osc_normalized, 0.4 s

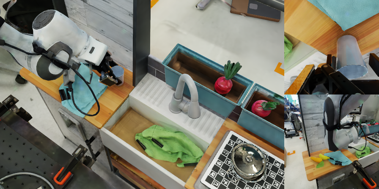R 658 30 44, 38 -32 -87, 66 75 1, 64. Camera 235 -401 876, 42 32 -85, 60 -80 0

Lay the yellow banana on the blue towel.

[-0.095, 0.142, 0.241, -0.017, 0.076, 0.212, -0.18]
